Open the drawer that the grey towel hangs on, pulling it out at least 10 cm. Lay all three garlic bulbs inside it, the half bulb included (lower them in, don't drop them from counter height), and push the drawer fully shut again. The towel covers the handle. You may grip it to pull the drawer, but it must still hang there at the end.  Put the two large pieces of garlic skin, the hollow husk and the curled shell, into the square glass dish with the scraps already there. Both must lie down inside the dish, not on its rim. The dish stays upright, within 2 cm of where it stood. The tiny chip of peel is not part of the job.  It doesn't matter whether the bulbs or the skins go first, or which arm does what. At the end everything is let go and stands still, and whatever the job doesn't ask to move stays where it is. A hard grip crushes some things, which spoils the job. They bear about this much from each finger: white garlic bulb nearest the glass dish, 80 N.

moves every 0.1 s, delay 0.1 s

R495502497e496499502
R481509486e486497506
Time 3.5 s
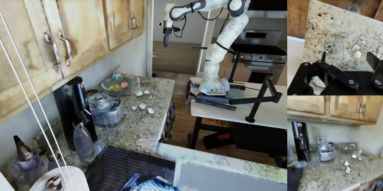C531 R547597613492599492498492400088e656511563

R460520470500499498500e470495511
R436534448500499498500e450494514
R418549424501499497500e429494513
R409563401501499496500e411497505
R432549426501500496500e428500501
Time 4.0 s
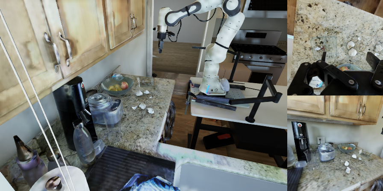C531 R528609591494600493502493400088e644510565

R435557413501500496500e421505490
R440565397502500497500e418512478
R454549419e438511480
R461562396502499498500e434518469
R471571384502500498500e434524458
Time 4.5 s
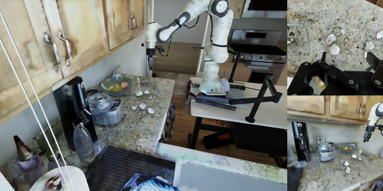C531 R511631555499600496505496400088e619512559

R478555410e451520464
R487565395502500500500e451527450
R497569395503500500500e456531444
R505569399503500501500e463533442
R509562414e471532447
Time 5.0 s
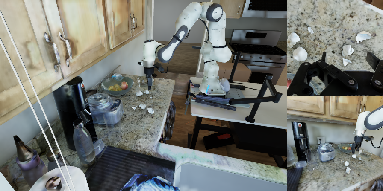C531 R511655515501600499509499400088e603520545

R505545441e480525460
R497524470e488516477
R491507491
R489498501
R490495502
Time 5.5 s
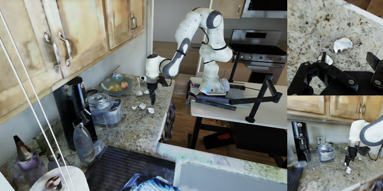C531 R514668500501600501509501400088e598527534

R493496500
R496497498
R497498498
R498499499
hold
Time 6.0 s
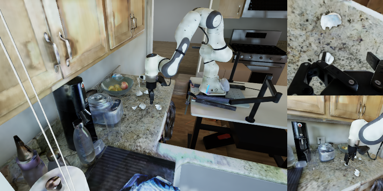C531 R513667500500600500507500400088e597527534

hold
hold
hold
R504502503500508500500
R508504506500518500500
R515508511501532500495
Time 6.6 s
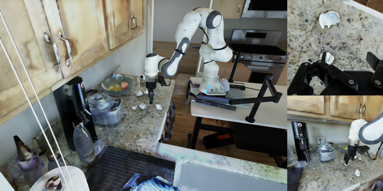C531 R512667500500600499501499400088e598527533

R522512514501543500495
R527513516501549500493
R529513517500552500500
R530511518500553500494
R530509519500554500500
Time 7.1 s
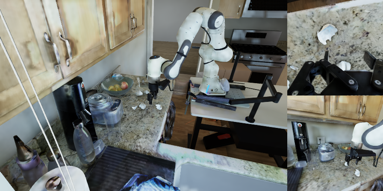C531 R519672505500600500444500417079e600527531

R530508518500554500493
R530508517499554500500
R527512514499544500500
R524517512499534500500
R517523508500521500500
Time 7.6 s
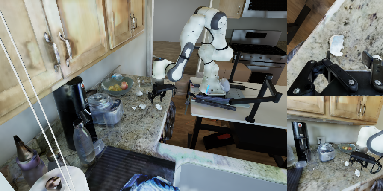C531 R526677511500600500406500466072e602527528

R511529506500511500500
R507531503501505500500
R505531501
R503522501
R500513500
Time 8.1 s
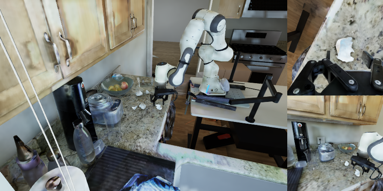C531 R530686513500600501403500476072e600530525

R498506499
R498502498
R499501498
R500502499
hold
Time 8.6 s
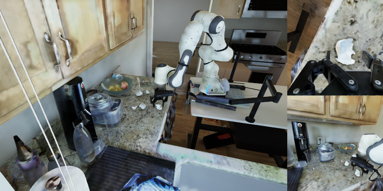C531 R529687513500600501403500476072e598532524

hold
hold
hold
hold
hold
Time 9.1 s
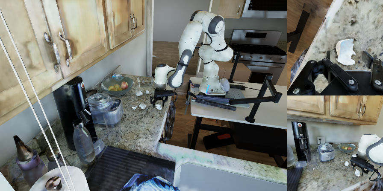C531 R529688513500600500403500475072e598532524

hold
R500500500500500500460
R500500500500500500460
R500500500500500500460
R500500500500500500460
R500500500500500500460
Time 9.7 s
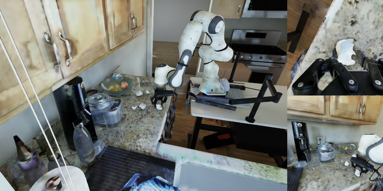C531 R529688513500600500403500475041e598532524

R500500500500500500460
R500500500500500500465
R500500500500500500465
R500500500500500500465
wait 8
R500487500
R500473500
R499450506
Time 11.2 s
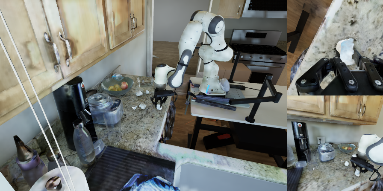C531 R528687513499600500403500475036e599530526

R501430512
R501434535499497498490
R501446556498495497490
R500467575499493496490
R497482584499491495490
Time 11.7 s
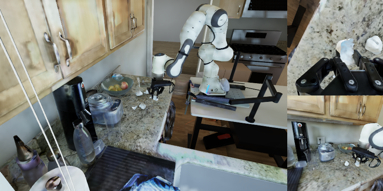C531 R521668525496600500405496470036e604523535

R494490586500490495490
R491493583500489496490
R488494580500489496490
R485493577499489497490
R481494577499490497490
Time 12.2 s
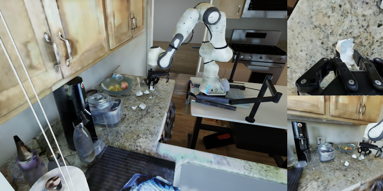C531 R514666559497600501409498458036e600521546

R479497578499490497490
R478499578499490496490
R477500578499490496490
R476502576499490496490
R476503575499490496490
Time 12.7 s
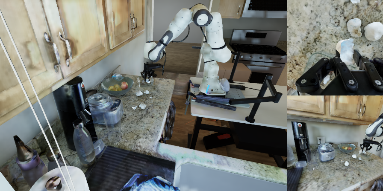C531 R506664590497600501415498447035e592525553

R479511561499491497490
R482518549499492497490
R488530528498495497490
R492538513498497497490
R496540503498498497490
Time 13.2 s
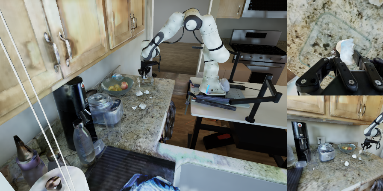C531 R501670609498600501420499440035e582533559

R498538500
R499530501
R499524503
R501519504
R501516504
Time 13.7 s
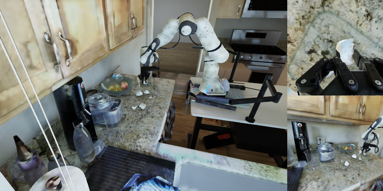C531 R501682609500600500420500439035e576540560

R501510504
R499505503
R498501503
R497499502
R498499502
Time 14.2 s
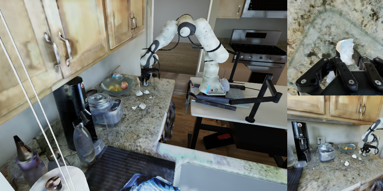C531 R502685609500600500420500439035e575542561

R498499502
R499499502
hold
hold
hold
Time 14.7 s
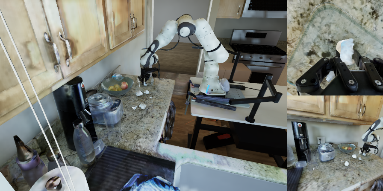C531 R502685610500600500420500440035e574542562

hold
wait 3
R501500500500500500514
R501500500500500500510
R501500500500500500510
hold
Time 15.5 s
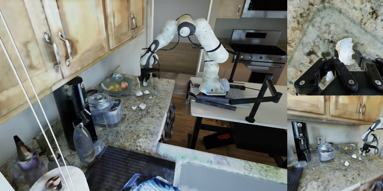C531 R501685610500600500420500440046e575541562

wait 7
R501486500
R501473500
R501453498
R503438496
R504440472499502498500
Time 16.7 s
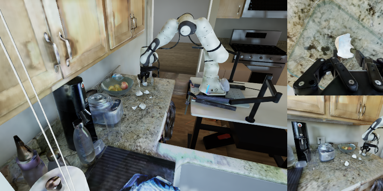C531 R499677612498600501421499438046e578538561

R504448450498502497500
R503466426498503496500
R502482413499503496500
R501492409500503496500
R499496411500503496500
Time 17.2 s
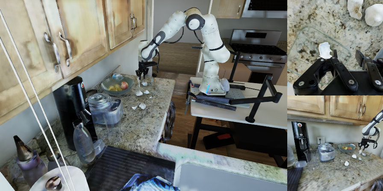C531 R495664587497600499422498438046e586530554

R497497417501496497505
R494497422501489498505
R491497426501479498512
R486498429501472498509
R483499431501466499515
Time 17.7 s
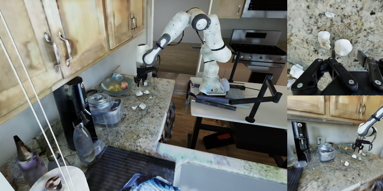C531 R492664555498600499435498424059e588530544

R481502432501463498509
R480505432502461497514
R480508432503461497508
R479509434503462497514
R480510436503463497508
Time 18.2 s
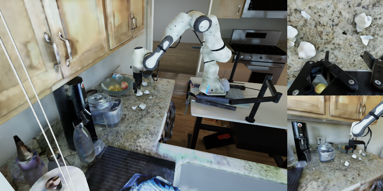C531 R486664530497600498473497404078e587533540

R483509449503470497509
R486508462503477497500
R490506480503486497500
R494504493503492496500
R498503500503496496500
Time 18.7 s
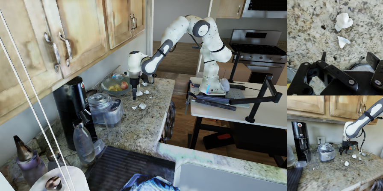C531 R481666512497600498505498400088e583539535

R500502502503498496500
R501502503503499497500
R501502503503499497500
R500502503502500498500
R500502502
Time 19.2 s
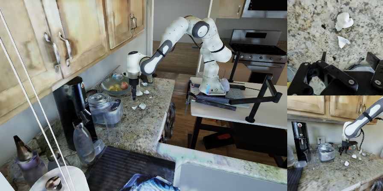C531 R481667513499600499508499400088e582540534

hold
hold
hold
R501499498
hold
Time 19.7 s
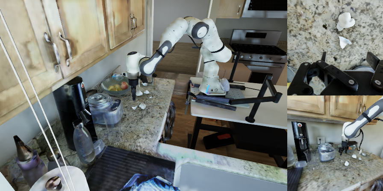C531 R481667513500600500508500400088e581541534

hold
hold
hold
R500512496500497500488
R499526492500494500488
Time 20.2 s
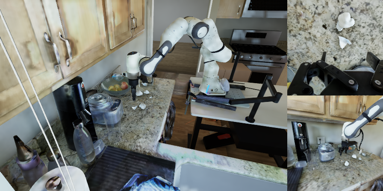C531 R481667513500600500508500400085e581542533

R499539490500492500484
R496549489499491500493
R493549492499493502494
R491546495498495503500
R490537497498496503500
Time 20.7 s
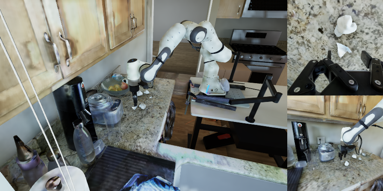C531 R483682511502600503514502401069e577548531

R490530497497497503500
R490519496496498502500
R491510495496498502500
R491504495496498502500
R492502495496498503500
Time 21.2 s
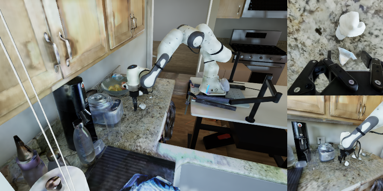C531 R482689511502600504515503401069e574554530

R494502496496498502500
R495503496496498502500
R496503497496499502500
R497502498497500501500
R499501499
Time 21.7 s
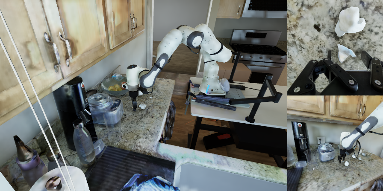C531 R481689510501600501516500401069e574554531

hold
hold
hold
hold
hold
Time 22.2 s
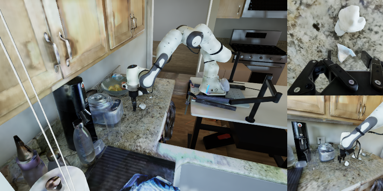C531 R481689510501600500516500401069e573554531

hold
R500500500501500500460
R500500500501500500460
R500500500501500500460
R500500500501500500460
R500500500501500500460
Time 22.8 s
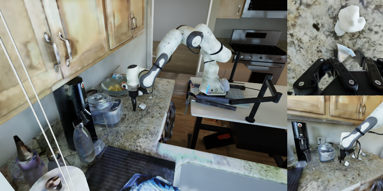C531 R481689510500600500516500401041e574554531

R500500500501500500460
R500500501501500500460
R500500501501500500460
hold
R500500502
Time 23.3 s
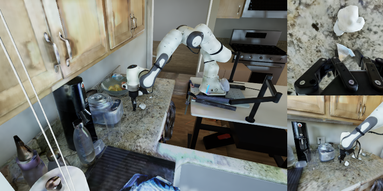C531 R481689509500600500517500401041e574554531

hold
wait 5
R500487500
R500474500
R502450505
R507429509
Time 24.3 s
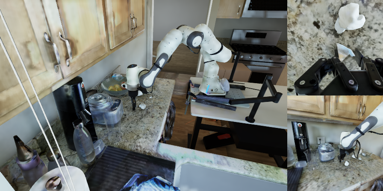C531 R479686510499600500517501401041e575551532

R516431532500499498490
R526441554
R536463574499497498490
R541481585499495497490
R543490587498494498490
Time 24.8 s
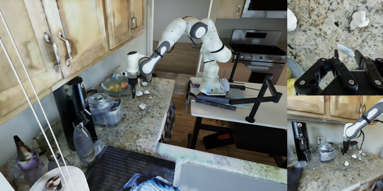C531 R480668524499600501516502401041e581540537

R540493585498494499490
R538493581498494501490
R536492578498494501490
R534491577498494502490
R533490577498494502490
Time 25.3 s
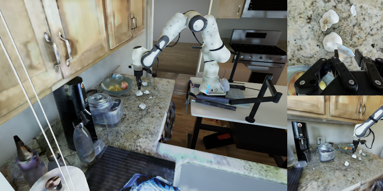C531 R491667561502600502520502402041e585532550

R532491577498494502490
R531491576497494502490
R530492575497494502490
R529492575497494503490
R527494572497495503490
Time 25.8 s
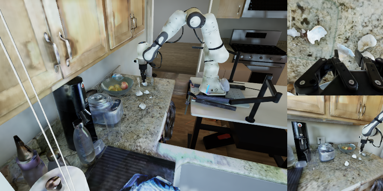C531 R501666594503600502524501403041e587529561

R526496569497495503490
R520506553497495503490
R515515538498496503490
R508528518498496503490
R503538505498497502490
